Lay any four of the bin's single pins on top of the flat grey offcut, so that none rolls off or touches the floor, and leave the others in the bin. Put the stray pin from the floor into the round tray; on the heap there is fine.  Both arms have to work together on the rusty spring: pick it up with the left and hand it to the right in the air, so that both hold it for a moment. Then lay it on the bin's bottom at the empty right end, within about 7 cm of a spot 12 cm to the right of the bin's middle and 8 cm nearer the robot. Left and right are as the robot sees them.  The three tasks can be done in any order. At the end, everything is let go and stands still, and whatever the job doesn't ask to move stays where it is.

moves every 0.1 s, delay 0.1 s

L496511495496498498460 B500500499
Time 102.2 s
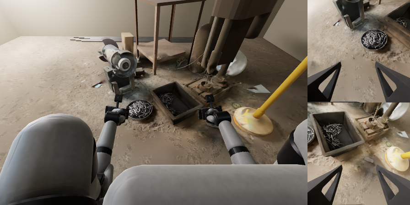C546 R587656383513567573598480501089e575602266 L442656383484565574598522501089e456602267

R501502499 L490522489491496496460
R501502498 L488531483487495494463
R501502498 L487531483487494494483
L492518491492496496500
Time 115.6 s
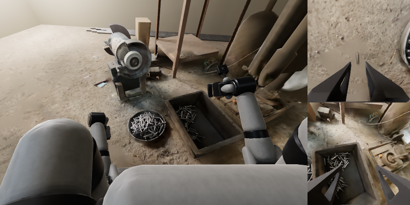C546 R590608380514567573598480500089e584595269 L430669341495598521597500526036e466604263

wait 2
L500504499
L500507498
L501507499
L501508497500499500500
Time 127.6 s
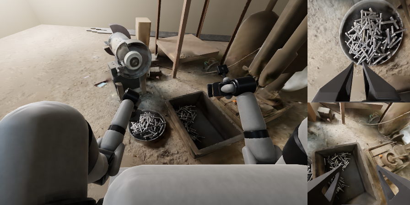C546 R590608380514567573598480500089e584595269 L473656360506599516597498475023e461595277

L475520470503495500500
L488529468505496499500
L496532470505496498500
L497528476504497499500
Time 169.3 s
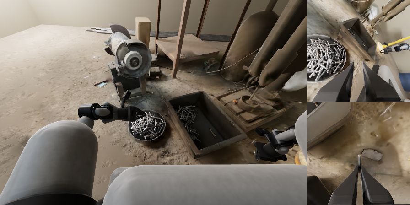C546 R631657304504600507597498476007e624541254 L491623350583545532555433451022e440595254

R507519495500511501494
R508521499502514501494
R512519501502513500494
R506518497501510501494e495513506
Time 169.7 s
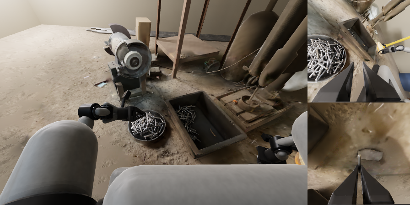C546 R635665302504600507592499460007e623548255 L491623350583545532555433451022e440595254

R503515498501509501494e495510506
R502511503501507502494
R503506510503506501494
R503506505502505501494
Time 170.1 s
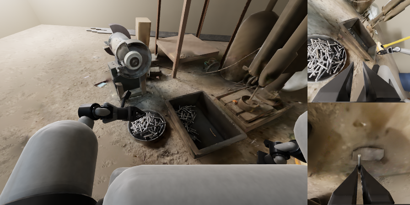C546 R638671300504600506587499451007e622552256 L491623350583545532555433451022e440595254

R501506502501504501494
R500505504
R498507503
R498508503e496504507
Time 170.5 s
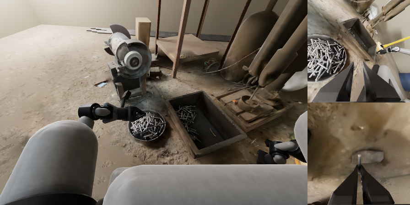C546 R638673300504600507585500448007e621554257 L491623350583545532555433451022e440595254

R499506503e496502508
R499501506
R500497512
R501498507
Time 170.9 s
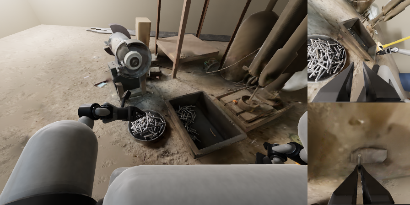C546 R637675299504600506585500448007e620555258 L491623350583545532555433451022e440595254

R500499504
R500499504
R500499503
R500500503
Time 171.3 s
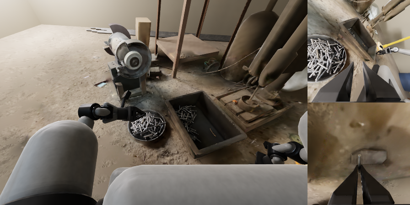C546 R638675300504600506585500448007e620555258 L491623350583545532555433451022e440595254

hold
hold
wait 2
R500506502
R499509502500501500494
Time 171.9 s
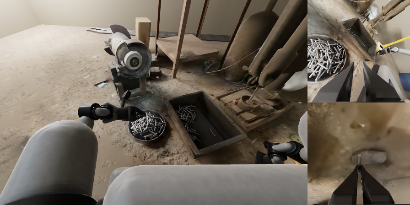C546 R638675301504600507585500448007e620556258 L491623350583545532555433451022e440595254

R497511501
R497511499
R499510498
R498509497
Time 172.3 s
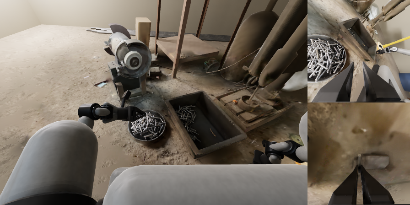C546 R638677303505600509585501447007e619558260 L491623350583545532555433451022e440595254

R498509495e495503507
R498508495e495502508
R498505498
R498502507
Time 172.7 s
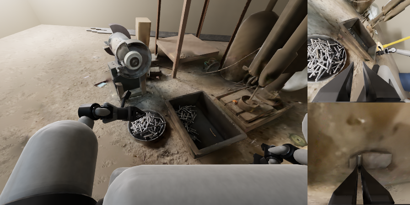C546 R637680301504600506585500448007e617559261 L491623350583545532555433451022e440595254

R500503501
R500503499
R500502499
R499503498
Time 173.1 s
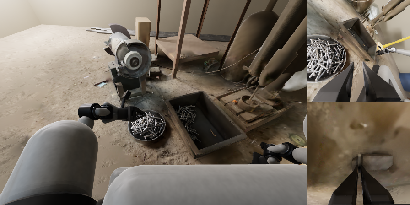C546 R637680301504600507585501447007e617559261 L491623350583545532555433451022e440595254

R499502499
R500502499
R500502499
hold
R500501500500501500514
R500501500500501500509
R500500500500501500507
hold
R501497499
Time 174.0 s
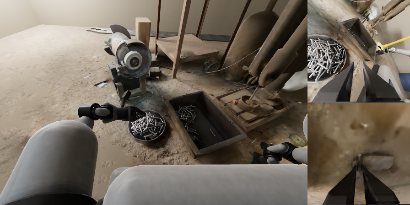C546 R637680302503600507584501447015e617559262 L491623350583545532555433451022e440595254

R500493499
R501486499e503483503
R503480498e504478502
R495471509500493499500
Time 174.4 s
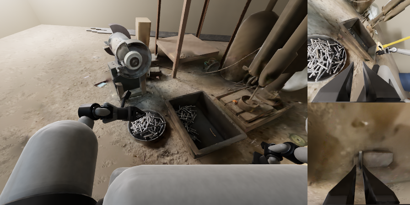C546 R636676300502600506584501446015e618554262 L491623350583545532555433451022e440595254

R488466516501486500500
R480465516500482501500
R478466512498481501500
R477467514498481501505
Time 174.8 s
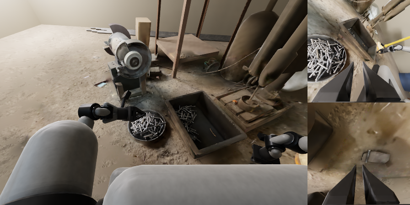C546 R628662307500600507594502467015e620544262 L491623350583545532555433451022e440595254

R476467517499482501505
R475472516499483501500
R475476515499483501500
R474480515499484502500
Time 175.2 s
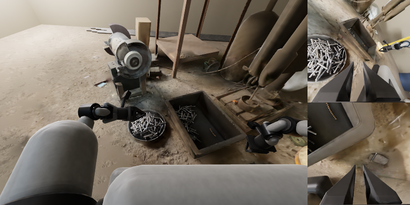C546 R619650315498600506600503491019e620537263 L491623350583545532555433451022e440595254

R473483516498484502500e494491511
R470487518498484501500e492496515
R470487522499483501500
R470491524500483501500
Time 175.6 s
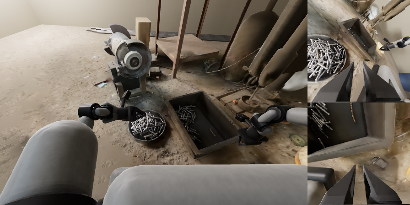C546 R609645321495600502599504514019e618535267 L491623350583545532555433451022e440595254

R469495524499483502500
R467501523498483502500
R469505522499484501500
R470511519499484501500
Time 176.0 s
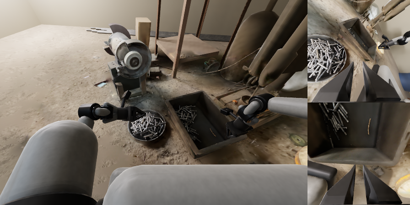C546 R597644331494600500593506537019e614539275 L491623350583545532555433451022e440595254

R471515517498483501500
R473520514498483500500
R473523512498483500500
R475529506497483501500
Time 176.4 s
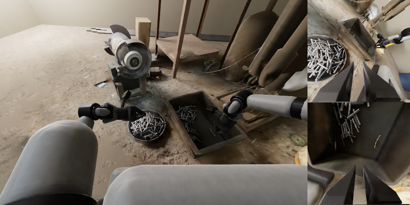C546 R587651338494600497581507558019e607545282 L491623350583545532555433451022e440595254

R477531504498482501500
R479531502498484501500
R482529500498488500500
R487524497498492500500
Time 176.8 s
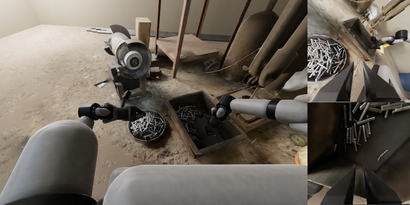C546 R580661342495600495567507574019e600551288 L491623350583545532555433451022e440595254

R490521495499495501500
R494518496
R495517496
R495514497
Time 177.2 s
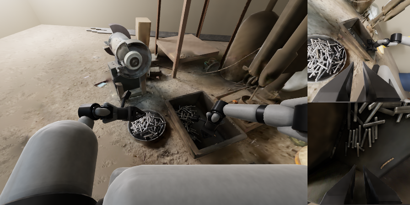C546 R578668340495600494564508576019e597556289 L491623350583545532555433451022e440595254

R495509499
R497508500
R499509500
R499510499
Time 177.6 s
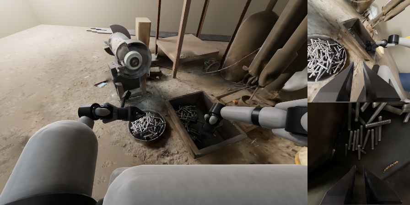C546 R577671341495600494564508576019e595558290 L491623350583545532555433451022e440595254

R499510498
R499508499
R498505499
R498503499
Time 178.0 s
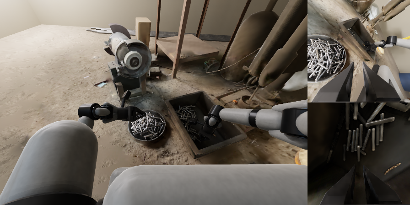C546 R577674340495600494564508576019e594560290 L491623350583545532555433451022e440595254

R499502499
R499502499
R499502499
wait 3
R499505500
R499508499
R498510498
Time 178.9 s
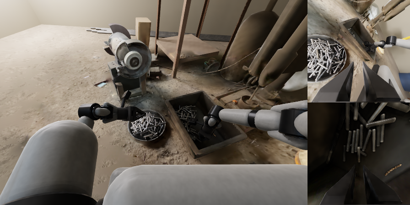C546 R577675340495600494564508577019e593561290 L491623350583545532555433451022e440595254

R498510498499499500500
R499510500
R499510500
R498507500
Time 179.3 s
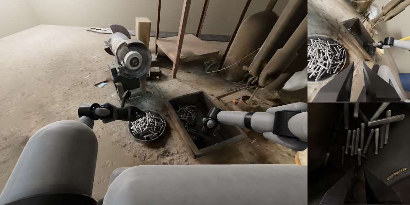C546 R576678340495600493563508577019e591563291 L491623350583545532555433451022e440595254

R499505499
R499503500
R500504500
R500504500
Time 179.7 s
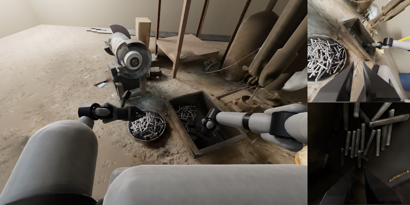C546 R576680340495600493563509577019e590564291 L491623350583545532555433451022e440595254

R500504500
R500504500
R500505500
R499505499
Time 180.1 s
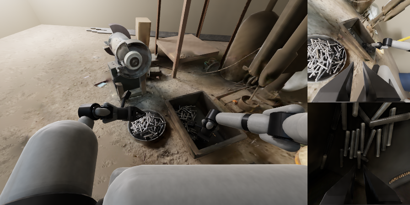C546 R576681340495600493563509577019e589565291 L491623350583545532555433451022e440595254

R499504499
R500503500
R500503500500500500481
R500503500501500499481
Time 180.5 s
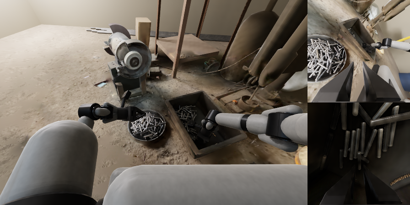C546 R576682340494600493563509577013e589565291 L491623350583545532555433451022e440595254

R500503499500500499493
R500503499500500500494
R499503499500500500494
R499503499500500500494
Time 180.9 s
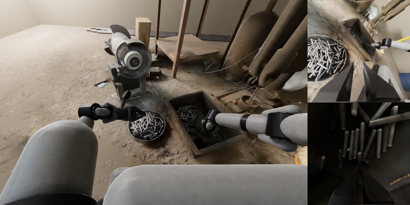C546 R576682340494600493563509577006e589565291 L491623350583545532555433451022e440595254

R499503499
R499503499
R499503499
R499503499
R500503499
R499503499
R499499499
R500494499
R500485500
R505479498
R514466503501507497494
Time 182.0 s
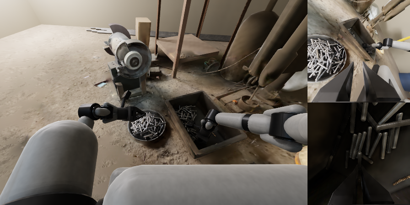C546 R573678339492599492563511577006e592562290 L491623350583545532555433451022e440595254

R521458505501514496494
R529455503501518495494
R532454501501520494494
R535456496502519494494
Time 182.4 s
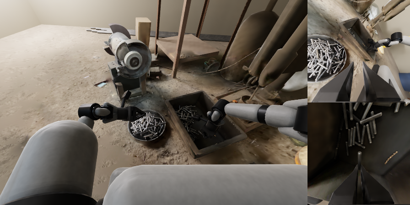C546 R581661339495600494579508560006e601553287 L491623350583545532555433451022e440595254

R537460492503518494494
R539469487503517494494e527485475
R538475485503516495494e524487475
R536483480503515496494
